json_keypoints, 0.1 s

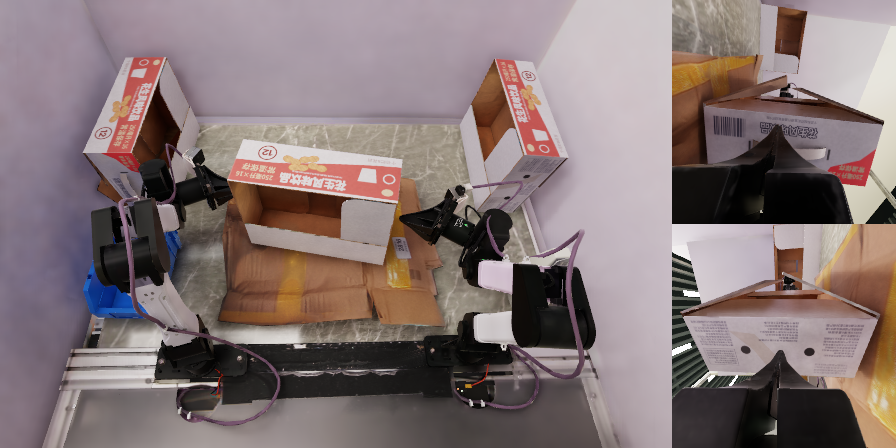R 261 -164 193, 57 82 0, -3 2 -100, 0. L 369 218 172, 42 -90 -6, 9 -3 100, 0. Camera -191 45 943, 50 -6 -86, -5 -100 4
{"right": {"points": [192.6, -263.0, 193.0, 261.1, -164.5, 203.0, 260.6, -164.1, 183.0]}, "left": {"points": [318.0, 326.2, 179.5, 369.7, 217.4, 181.7, 367.9, 218.0, 161.8]}}

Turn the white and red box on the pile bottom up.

{"right": {"points": [190.9, -250.5, 189.8, 261.1, -153.2, 200.6, 260.9, -152.9, 180.6]}, "left": {"points": [308.6, 316.7, 184.6, 361.1, 208.4, 187.9, 360.1, 209.1, 168.0]}}
